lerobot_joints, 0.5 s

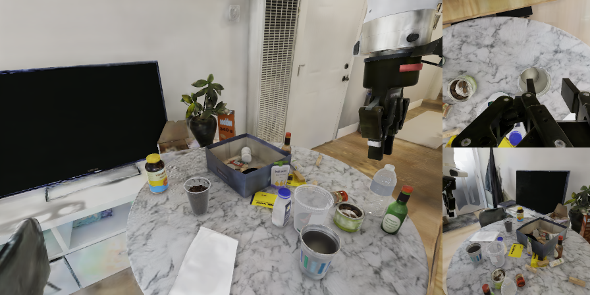R joints 5 -32 13 -144 13 105 20, 315 145 391, -18 7 -98, 17 99 4, 35. Camera 264 596 583, 65 -61 -46, -69 -72 -2
{"j1.pos": 4.6, "j2.pos": -32.2, "j3.pos": 13.3, "j4.pos": -143.8, "j5.pos": 13.5, "j6.pos": 104.6, "j7.pos": 20.0, "grip.pos": 40}

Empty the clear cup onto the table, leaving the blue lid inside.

{"j1.pos": 2.0, "j2.pos": -11.5, "j3.pos": 11.9, "j4.pos": -133.8, "j5.pos": 9.8, "j6.pos": 103.9, "j7.pos": 16.0, "grip.pos": 40}
